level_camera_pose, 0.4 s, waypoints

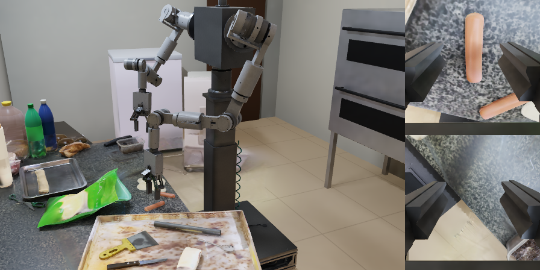R -324 671 1916, -4 99 -13, -96 0 29, 53. L -219 822 1482, -5 100 -4, -64 0 77, 53. Base. Camera 890, 0 34 94, 100 0 0
R419668729496599487404500529053 L445706621495600496436500577053 B500500500

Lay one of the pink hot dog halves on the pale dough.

R419668729496599487404500529055 L446710622498600499436499577050
